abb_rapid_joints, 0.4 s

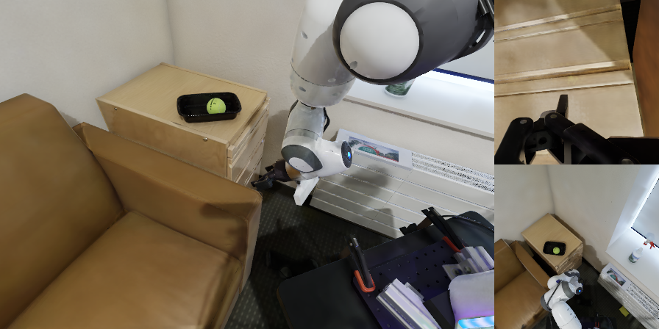R joints 36 66 -20 -108 154 139 -153, 572 162 -133, 56 38 -74, -56 83 0, 88. Camera 59 438 504, 65 -28 -71, -34 -94 6
MoveAbsJ [36.3,66.4,-19.8,-108.1,153.6,138.6,-152.7], vmax, fine, tool0;
g_MoveTo 88.4;

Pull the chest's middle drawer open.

MoveAbsJ [39.3,72.1,-22.0,-102.8,157.3,137.7,-149.9], vmax, fine, tool0;
